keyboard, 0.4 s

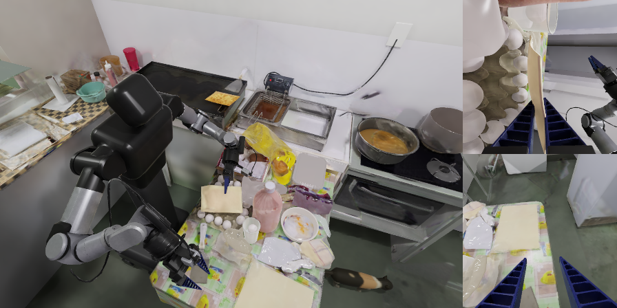R -90 857 241, 70 61 -37, -46 0 -89, 51. L -27 992 681, -8 33 -94, -2 -94 -33, 15. Camera 1108, 0 72 69, 100 0 0

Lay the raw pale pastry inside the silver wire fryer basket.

R> x1 L> r18 w4 k3 x3
